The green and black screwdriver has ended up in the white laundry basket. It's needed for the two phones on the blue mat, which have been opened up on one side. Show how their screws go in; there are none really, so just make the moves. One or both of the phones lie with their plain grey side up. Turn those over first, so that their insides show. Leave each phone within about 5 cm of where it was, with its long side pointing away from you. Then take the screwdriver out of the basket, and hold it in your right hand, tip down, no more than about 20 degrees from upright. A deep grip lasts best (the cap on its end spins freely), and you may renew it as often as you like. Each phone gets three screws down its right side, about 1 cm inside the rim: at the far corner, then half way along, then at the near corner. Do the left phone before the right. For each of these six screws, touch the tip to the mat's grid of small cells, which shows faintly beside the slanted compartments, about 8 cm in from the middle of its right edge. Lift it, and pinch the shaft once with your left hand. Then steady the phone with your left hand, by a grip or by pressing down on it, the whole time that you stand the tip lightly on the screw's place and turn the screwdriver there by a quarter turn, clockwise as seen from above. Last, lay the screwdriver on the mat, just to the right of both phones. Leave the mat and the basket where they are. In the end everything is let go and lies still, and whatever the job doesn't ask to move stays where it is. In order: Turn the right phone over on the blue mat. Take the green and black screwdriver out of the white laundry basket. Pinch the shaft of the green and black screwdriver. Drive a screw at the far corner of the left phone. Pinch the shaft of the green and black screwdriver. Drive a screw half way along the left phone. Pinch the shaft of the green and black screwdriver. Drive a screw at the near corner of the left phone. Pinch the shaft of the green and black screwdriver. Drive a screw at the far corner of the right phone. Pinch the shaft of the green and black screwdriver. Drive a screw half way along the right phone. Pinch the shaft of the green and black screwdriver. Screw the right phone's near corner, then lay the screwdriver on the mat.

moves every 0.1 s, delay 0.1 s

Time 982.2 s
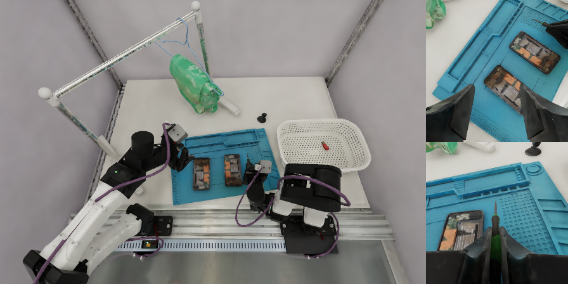C561 R536700343497509600599516501011 L478665340568542560566501424059

R497499500
R497499500
R498500500
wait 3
R503508501498500496490
R507516502497501493490
R508522500496501490490
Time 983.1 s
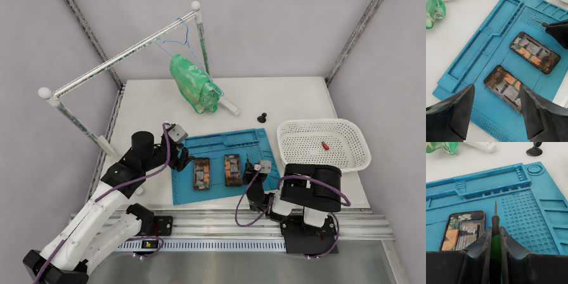C561 R535700343497509600599516501011 L478665340568542560566501424059

R509528499496500488490
R508527497496499488490
R508523498496500490490
R505515498497500494508
R504513498498499495500
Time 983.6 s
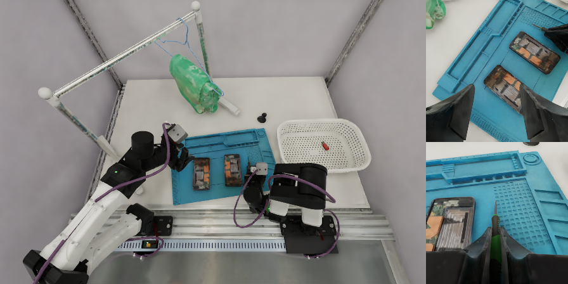C561 R537706342498513599600505501011 L478665340569542560565501424059

R504512498498499495500
R504511499498499496500
R502506499499500498514
R502505499499500498512
R502505499499500498509
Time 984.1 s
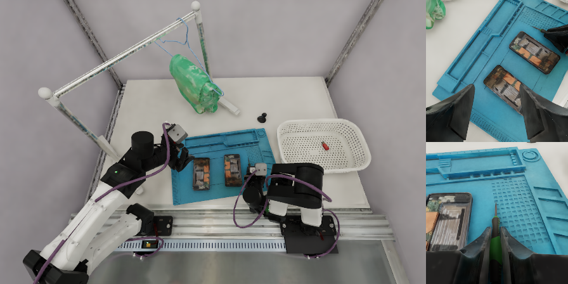C561 R538708342498514599600502501024 L478665340569542560565500424059

R502505499
R502505499
R502505499
R500499500500500501500
R498491501501500504500
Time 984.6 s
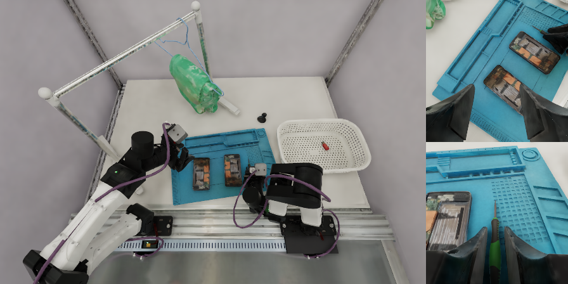C561 R538709342499515599600501501024 L478665340569542560565500424059

R497476501501500505500
R497462501501500505500
R502448500500499500500
R509446498497499493500
R522446497495498488512
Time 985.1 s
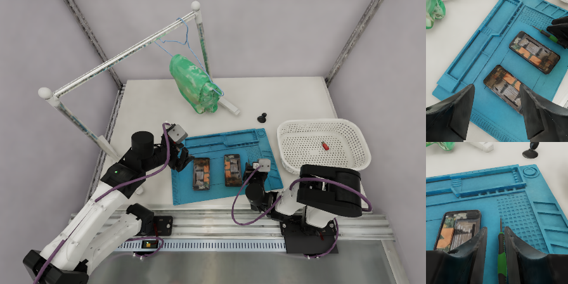C561 R537692342497511599599512501024 L478666340569542560565500424059

R532446496494497485512
R541452497494497486521
R544457499495497488513
R537471501497498492521
R527481502499498496513
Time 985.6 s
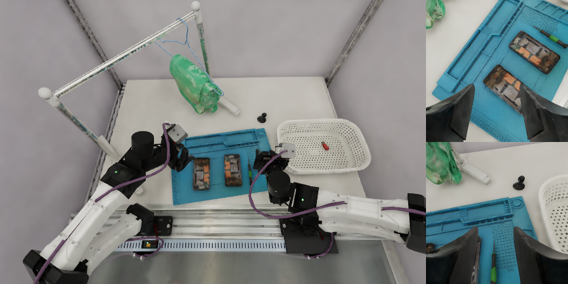C561 R549665342497510599599516501050 L478666340569542559565500424059

R514492502499498497509
R506496503500499499500
R501496502
R500495502
R500495502
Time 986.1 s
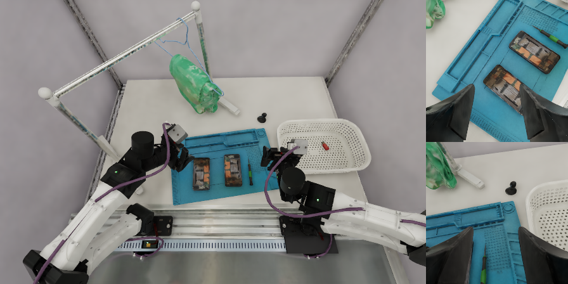C561 R553663342497510599599515502059 L478666340569542559565500424059

R500495502
R500495502
R500495502
R501495502
R500495501
R499495501
R499496500
R499496500
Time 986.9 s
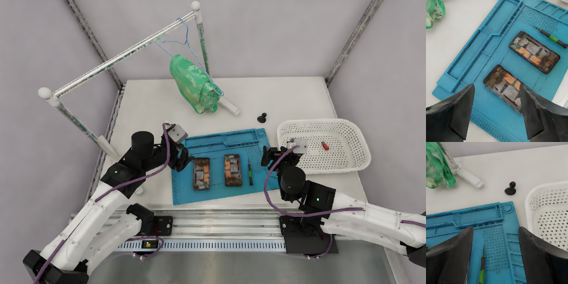C561 R553663343496510599599514502059 L478666340569542559565500424059

R500498500
hold
hold
hold
hold
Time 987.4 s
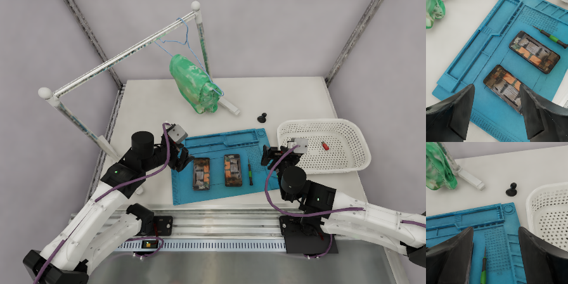C561 R553663343496510599599515502059 L478666340569542559565500424059

hold
hold
hold
hold
hold
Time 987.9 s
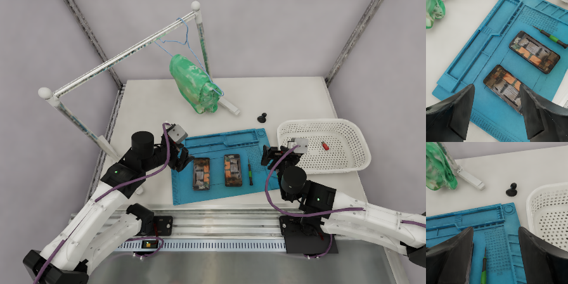C561 R553662343496510599599515502059 L478666340569542559565500424059

hold
hold
hold
hold
hold
